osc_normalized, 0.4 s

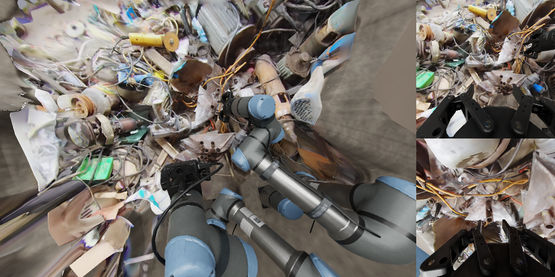R 592 60 242, 33 23 -91, -92 30 -26, 50. L 369 263 426, 46 -1 -89, -2 -100 0, 88. Camera 401 223 923, 7 -11 -99, -21 -97 9

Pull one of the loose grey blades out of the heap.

[0.042, 0.030, -0.093, -0.003, 0.002, 0.005, -0.15, 0.000, 0.000, 0.000, 0.000, 0.000, 0.000, -1.00]
